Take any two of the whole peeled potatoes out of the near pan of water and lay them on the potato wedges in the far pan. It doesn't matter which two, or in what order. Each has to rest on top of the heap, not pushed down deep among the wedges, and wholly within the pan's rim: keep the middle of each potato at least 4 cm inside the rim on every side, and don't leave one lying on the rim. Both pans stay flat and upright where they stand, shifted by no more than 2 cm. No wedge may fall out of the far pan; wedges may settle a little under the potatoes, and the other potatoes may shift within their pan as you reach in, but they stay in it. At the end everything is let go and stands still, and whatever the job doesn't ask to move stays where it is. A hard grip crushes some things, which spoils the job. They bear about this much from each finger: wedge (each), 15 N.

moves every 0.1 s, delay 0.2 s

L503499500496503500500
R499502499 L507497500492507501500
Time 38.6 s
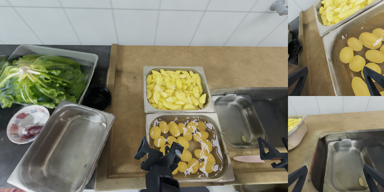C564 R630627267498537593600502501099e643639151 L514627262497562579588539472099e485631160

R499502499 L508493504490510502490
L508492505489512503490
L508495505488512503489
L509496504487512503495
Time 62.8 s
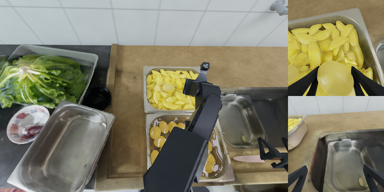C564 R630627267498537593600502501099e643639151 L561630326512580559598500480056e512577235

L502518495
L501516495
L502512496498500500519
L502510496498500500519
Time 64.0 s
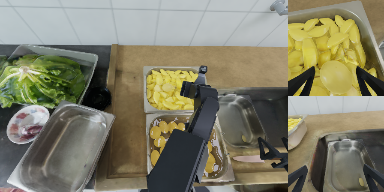C564 R630627267498537593600502501099e643639151 L561635325512581558598499480074e514580235

hold
hold
hold
L499485496
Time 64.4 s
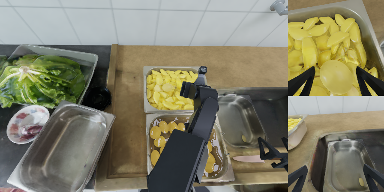C564 R630627267498537593600502501099e643639151 L561636325512581558598500480074e513580235

L498470492
L500450488503502499500
L492441486503501499500
L493441486504501499500
L497448485504502499500
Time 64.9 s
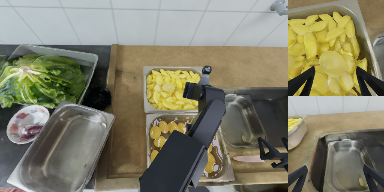C564 R630627267498537593600502501099e643639151 L561625318511583554598499482074e508579234

L501470489503502499500
L499485497503501500500e493501498
L496493501e497502498
L497496501
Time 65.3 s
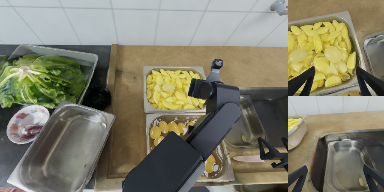C564 R630627267498537593600502501099e643639151 L561612314512581557598500480074e501575234

L497500500
L497500500
L497499501
L498499501
L497499501
L497499501
L497499501
hold
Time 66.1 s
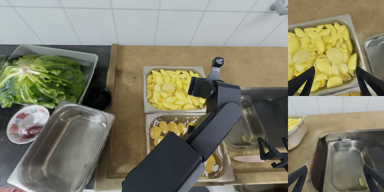C564 R630627267498537593600502501099e643639151 L560612315512581558598500480074e501576233

hold
hold
hold
hold
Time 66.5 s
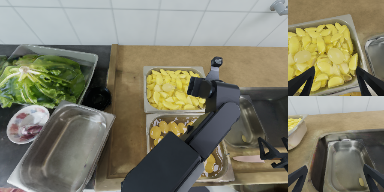C564 R630627267498537593600502501099e643639151 L559612315512581558598500481074e500576233

hold
hold
hold
hold
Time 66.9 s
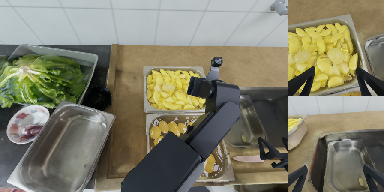C564 R630627267498537593600502501099e643639151 L559612315512581558598500481074e500576233

hold
hold
hold
hold
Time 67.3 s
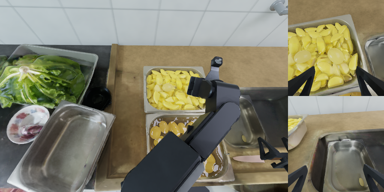C564 R630627267498537593600502501099e643639151 L559612315512581558598500481074e500576233

hold
hold
hold
hold
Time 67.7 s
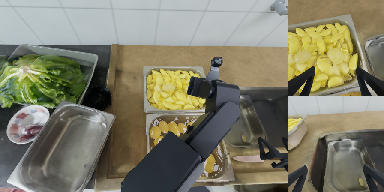C564 R630627267498537593600502501099e643639151 L559612315512581558598500481074e500576233

done
